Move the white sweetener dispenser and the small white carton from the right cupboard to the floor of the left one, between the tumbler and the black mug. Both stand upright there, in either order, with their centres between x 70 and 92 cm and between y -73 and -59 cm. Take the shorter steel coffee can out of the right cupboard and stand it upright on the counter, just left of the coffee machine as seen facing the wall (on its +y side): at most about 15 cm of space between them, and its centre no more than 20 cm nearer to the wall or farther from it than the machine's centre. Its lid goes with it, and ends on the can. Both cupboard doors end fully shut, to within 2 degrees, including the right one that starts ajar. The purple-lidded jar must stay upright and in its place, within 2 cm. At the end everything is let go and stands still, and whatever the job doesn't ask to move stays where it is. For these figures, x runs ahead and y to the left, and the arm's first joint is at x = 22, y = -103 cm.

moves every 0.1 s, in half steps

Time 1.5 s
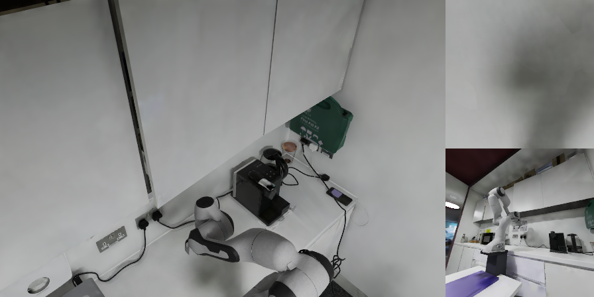C540 R483818466500600498578502562078e558731379

R499488509498500507460
R497476516496500512460
R495454534493498528460
R492436543487496541460
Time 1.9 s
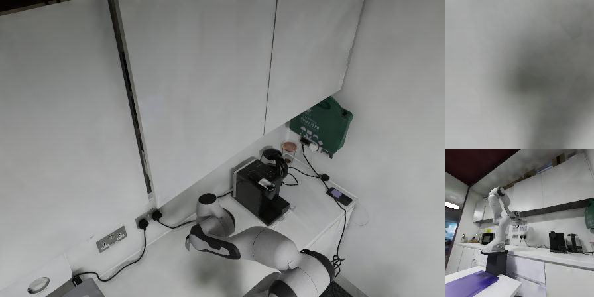C540 R483814469493600497578507562009e559732379

R491418557487494558482
R492406565487494569500
R490402567489494576500
R488404568493494579500
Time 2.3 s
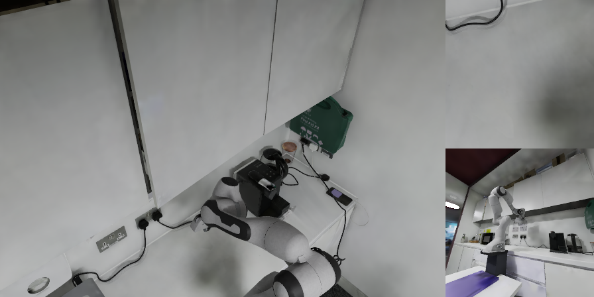C540 R483801480461592491570536561000e563732383

R488408566493494581500
R487410564495494580500
R487410564495494580500
R488408566495494580500
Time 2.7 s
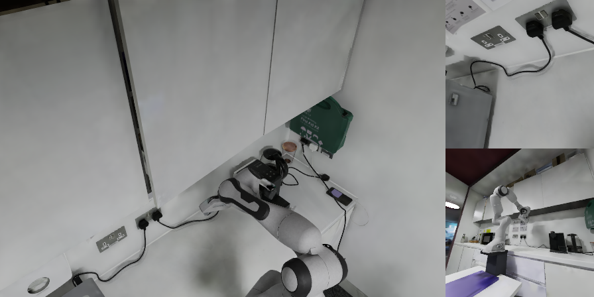C540 R482789489431571488552560561000e570733389

R487404569495494580500
R489398570494492579500
R491396569494492579500
R492396571496492578500
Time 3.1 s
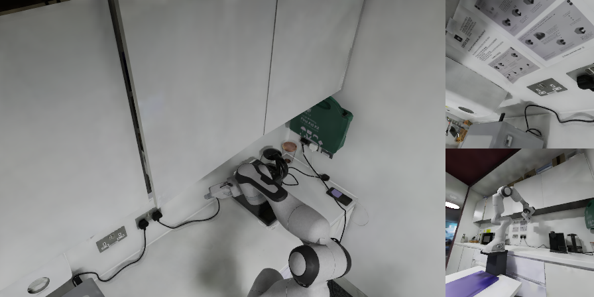C540 R482772500406532485517579559000e577736400

R492406565496494578500
R491416558496494578500
R494432547496496578500
R497444537497496580500
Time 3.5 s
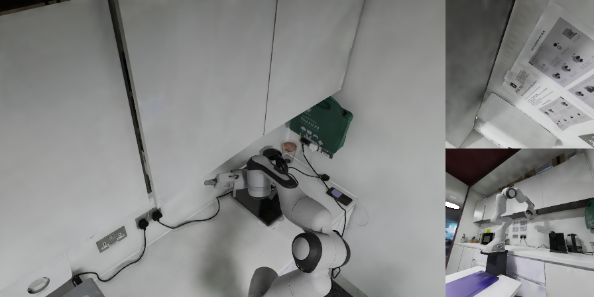C540 R481760510402494484486581557000e581739412

R499454526496498582500
R505460519493498586500
R509466514491500586500
R512470510490500589500
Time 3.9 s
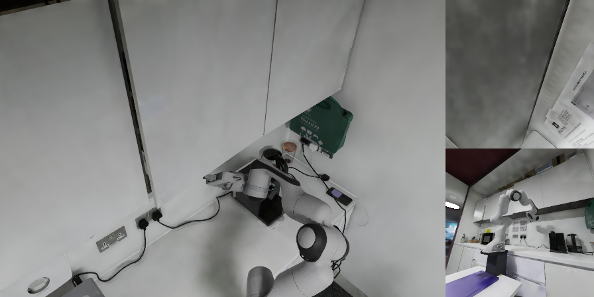C540 R481755514411458485457571556000e587746423

R515476505490500589500
R514480503488500591500
R514480503487502592500
R515480505484502591500
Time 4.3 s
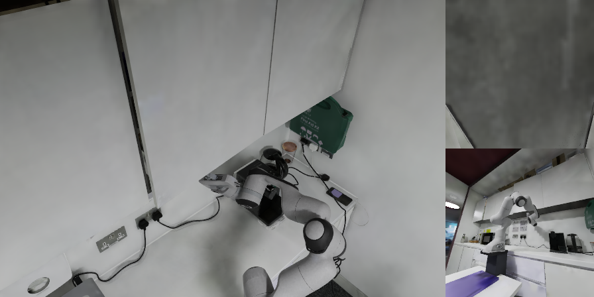C540 R481752515435426487432550554000e593759437

R515472507484502585500
R517466507485502576500
R518450508486502562500
R516436509489504551500
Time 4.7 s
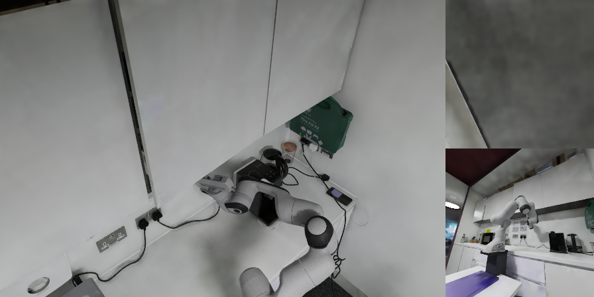C540 R482747515463408492419528551000e596773448

R514424510492504537500
R512414509494504525500
R509422507497502516500
R505436507497502510500
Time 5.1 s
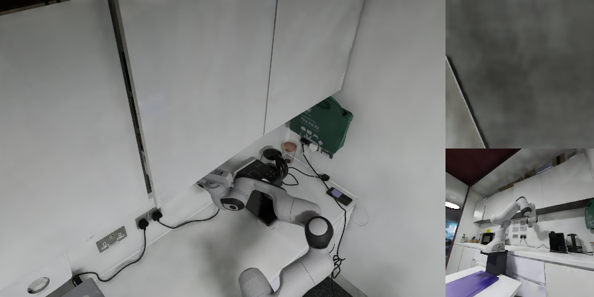C540 R484736515474404494416519551000e595776451

R501454508496502506500
R499466509495502504500
R499470509
R496470508
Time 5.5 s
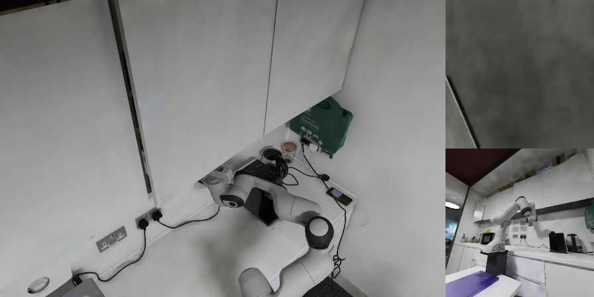C540 R484731516476403494416518552000e595775450

R496468508
R496466508
R496468508
R496468508
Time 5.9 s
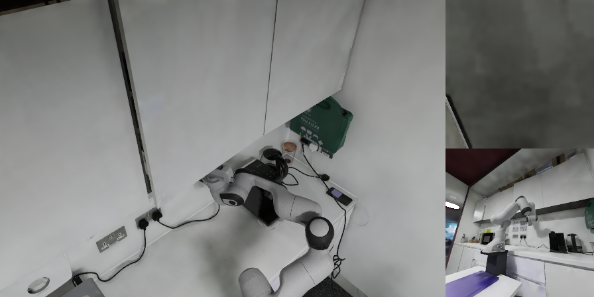C540 R484729516476403494417518552000e595775450

R496468508
R496468508
R496468508
R496468508
R496468508
R496468508
R496468508
R496468508
R496478508
R496490508
R496500508
R496512508
R502512499498500501500
R509512490
R514508480503500501500
R521506469505500502500
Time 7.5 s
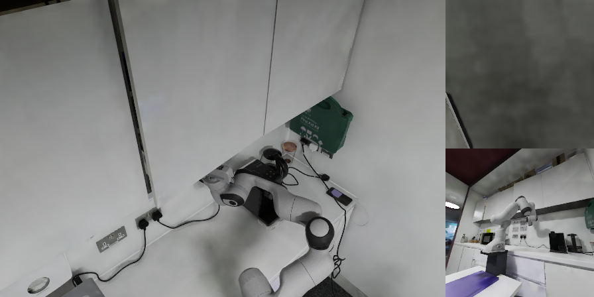C540 R485730516475403495417518552000e595775450

R525506463507502502500
R529504456510502503500
R534502452510502505500
R537502448510502505500
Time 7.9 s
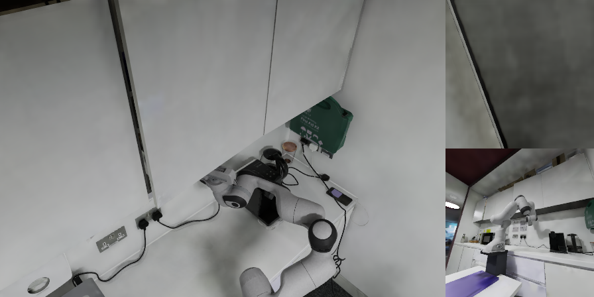C540 R488730513475403492417517553000e598775447

R545500441513502506500
R553496434513504508500
R566490425516504509500
R581484413517506513500
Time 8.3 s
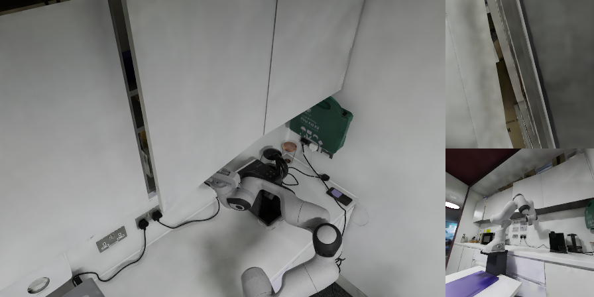C540 R493730507475404488418514555000e601775441

R595482410517506513500
R603482407518508515500
R607484412516508515500
R607488419516508515500
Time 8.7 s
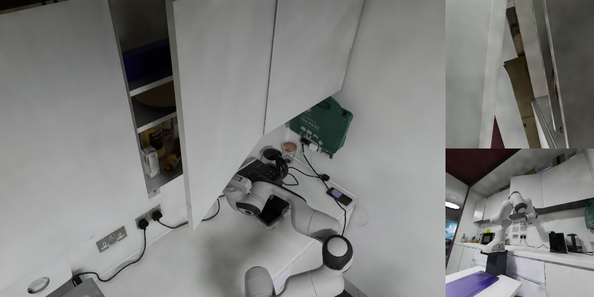C540 R505728498478404483420507560000e608778429

R604494428514506514500
R600500434510504511500
R597502444510504509500
R594504447509504507500
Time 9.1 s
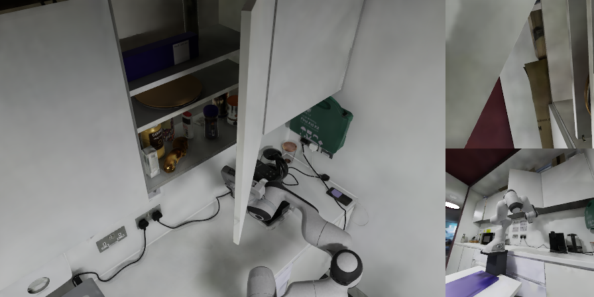C540 R520727491482404480424501564000e613782417

R591504452508504505500
R589502457506502506500
R584502461506502504500e511524419
R581502464508502504500e506516423
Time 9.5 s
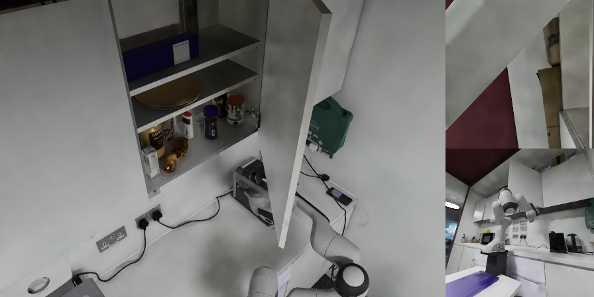C540 R533727488484404479426498568000e615786406

R576502470507504502500
R574504475506504500500
R570506481504504499500
R569506486504504499500
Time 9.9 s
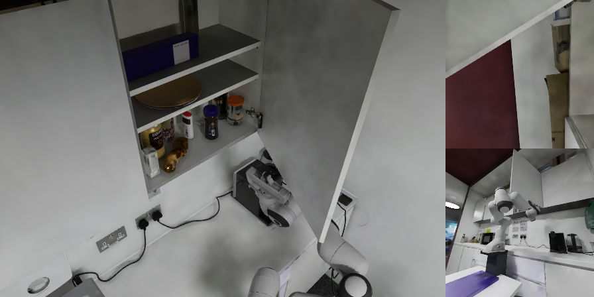C540 R544727487483404479430497571000e615786396

R569506490504504499500e496506455
R570506494e496504461
R568508499504502499500
R563508503503504497500
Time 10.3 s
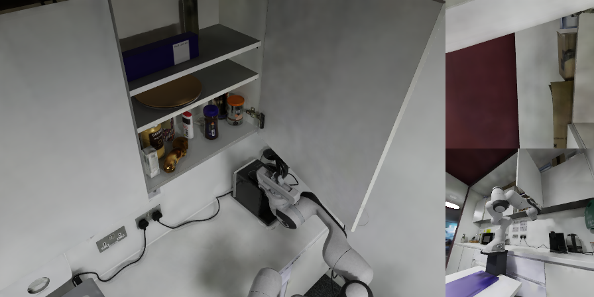C540 R554727487483404480432496573000e615786390

R556506507502504495500
R553506506504504494500
R550506508504504492500
R548506510504504492500
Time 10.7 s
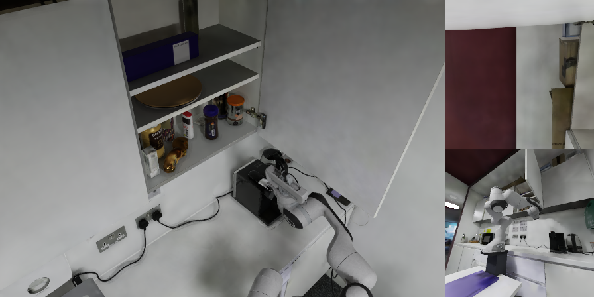C540 R563727489482404481435497576000e614786387

R546506511502504493500
R543506512502504493500
R538506512502502493500
R536506512499502492500
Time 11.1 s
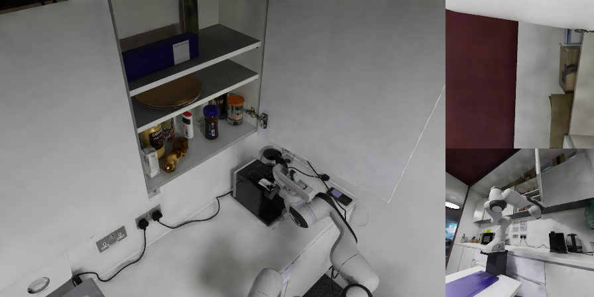C540 R570727491481404481438497578000e614787387

R533506514499502492500e497490497
R531506514499504492500
R526506514498504490500
R520506514498502490500
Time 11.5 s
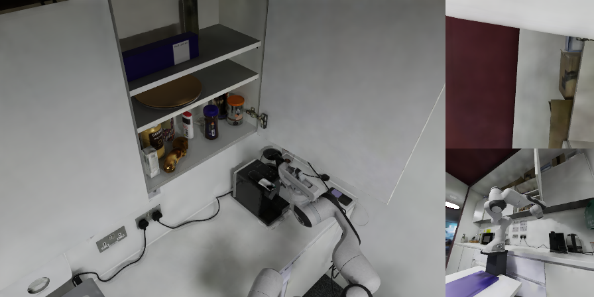C540 R575727493481403482440497580000e614787386

R510506509498500490500
R500506506498500490500
R495506504500500489500
R492506503500498489500
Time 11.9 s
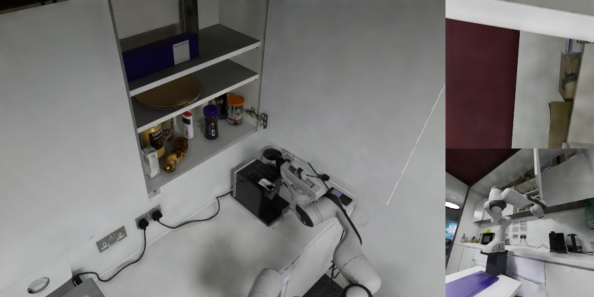C540 R577727493481403482440497580000e614787386

R492506503498498490500
R493506505498498490500
R493504505499500492500
R495502504500500494500
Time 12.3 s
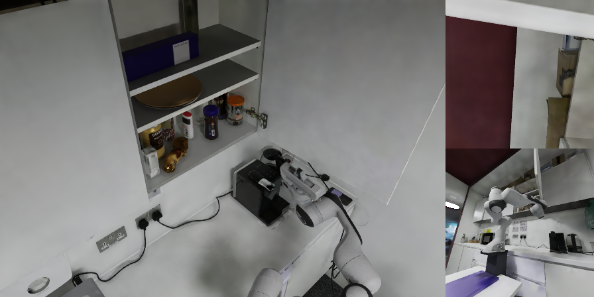C540 R576728493478404483440499580000e614787387

R496500501
hold
hold
hold
